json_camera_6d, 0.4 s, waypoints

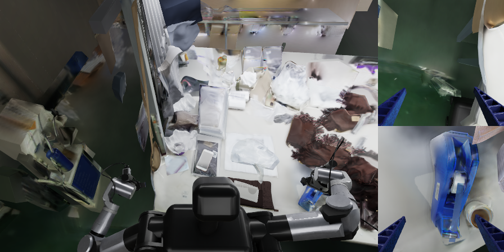R 728 368 1197, 25 41 88, 83 37 -41, 102. L -340 378 1265, -5 23 97, 98 -19 10, 102. Camera 1356, -3 -57 -82
{"right": {"position": [0.728, 0.368, 1.197], "rotation": [0.492, -0.834, 0.248, 0.832, 0.367, -0.415], "gripper": 0.102}, "left": {"position": [-0.340, 0.378, 1.265], "rotation": [-0.206, -0.954, 0.217, 0.977, -0.189, 0.096], "gripper": 0.102}}

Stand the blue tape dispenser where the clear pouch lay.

{"right": {"position": [0.774, 0.363, 1.197], "rotation": [0.630, -0.756, 0.177, 0.720, 0.483, -0.499], "gripper": 0.103}, "left": {"position": [-0.341, 0.379, 1.264], "rotation": [-0.205, -0.954, 0.216, 0.977, -0.189, 0.096], "gripper": 0.103}}
